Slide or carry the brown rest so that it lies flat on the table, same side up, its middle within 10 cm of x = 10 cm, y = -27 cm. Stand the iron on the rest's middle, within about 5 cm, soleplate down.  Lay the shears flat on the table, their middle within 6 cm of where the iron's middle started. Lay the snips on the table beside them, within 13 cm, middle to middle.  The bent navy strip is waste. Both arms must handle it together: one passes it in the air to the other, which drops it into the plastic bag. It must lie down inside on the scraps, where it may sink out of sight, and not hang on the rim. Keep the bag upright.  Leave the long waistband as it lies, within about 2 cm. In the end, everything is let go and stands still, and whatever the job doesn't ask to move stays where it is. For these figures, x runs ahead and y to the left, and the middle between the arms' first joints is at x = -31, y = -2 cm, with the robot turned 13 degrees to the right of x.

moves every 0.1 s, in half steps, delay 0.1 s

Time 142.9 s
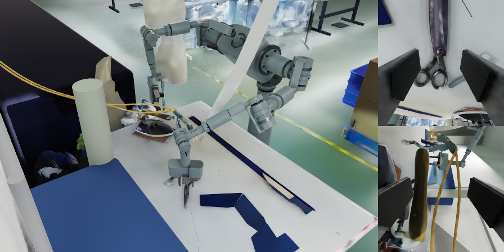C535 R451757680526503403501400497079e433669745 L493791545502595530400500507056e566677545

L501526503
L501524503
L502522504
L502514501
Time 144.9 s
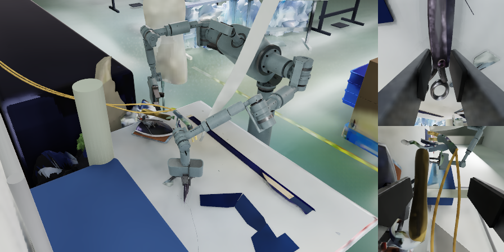C535 R451757680526503403501400497079e433669745 L494790545503595530400501507024e566676545

hold
L503502507e504496498
L509506526498504499490e505492496
L516510549498510496490e505486496
L526512570498512496490e505480496
L534512590499516497490e509472494
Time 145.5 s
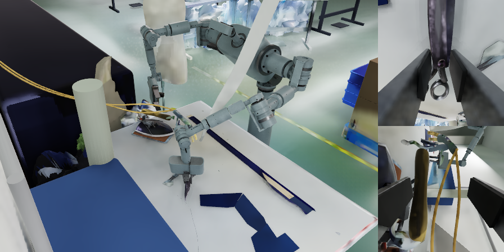C535 R451757680526503403501400497079e433669745 L496791552506596528401502511024e567674545

L543508601499520497490e509470494
L551504611498520499490e511470495
L558498615499520502490e512468493
L563492614502522501490e512470493
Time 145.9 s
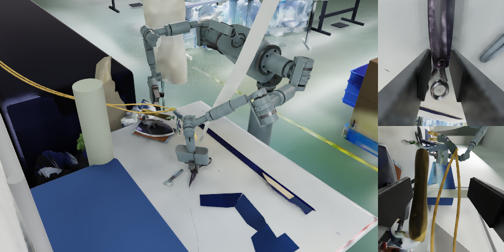C535 R451757680526503403501400497079e433669745 L506793575510596526403504525024e568668544

L563490604503520502490e509474497
L557488591505516503490e509476497
L548488568503514502490e508482498
L528492538502508501490e504490498
